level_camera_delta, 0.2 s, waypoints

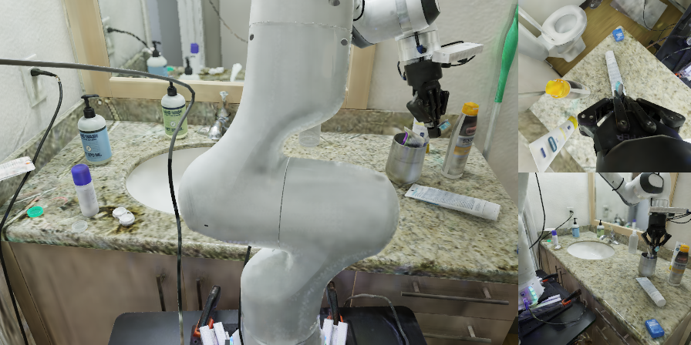R 399 426 861, 25 90 -36, -79 -2 -61, 7. Camera 577, 0 53 85, 100 0 0

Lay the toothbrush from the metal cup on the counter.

R514456489502499500493
